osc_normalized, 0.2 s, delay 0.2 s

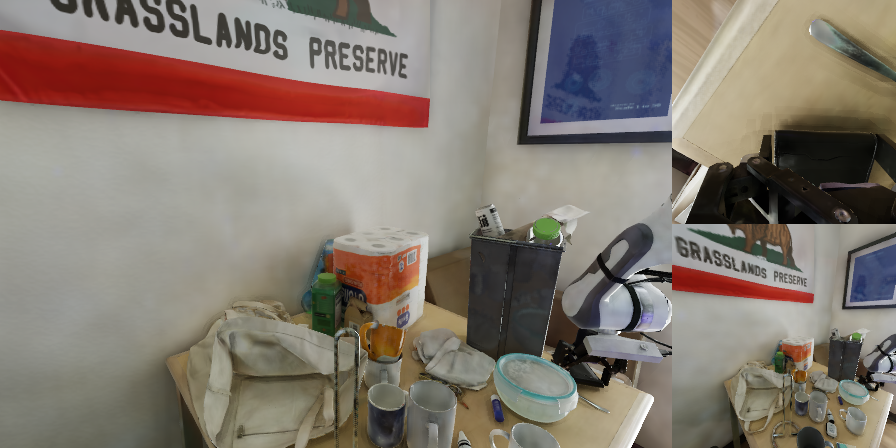R 494 -405 12, 7 -8 -99, 75 66 0, 88. Camera 264 565 575, 78 -59 -21, -60 -80 1

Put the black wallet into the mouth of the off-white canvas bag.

[-0.001, 0.004, -0.006, 0.000, 0.000, 0.000, -1.00]
